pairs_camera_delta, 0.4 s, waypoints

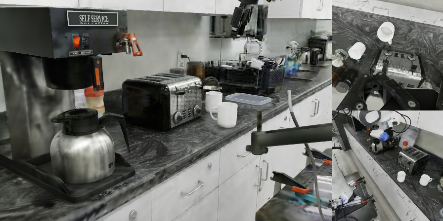R 250 -266 1146, -19 87 45, -49 32 -81, 75. Camera 405, 0 -97 -26

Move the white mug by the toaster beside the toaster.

position x=-13 y=+135 z=+84 rotation rx=-3.4 ry=-13.2 rz=-0.4 grip=-25
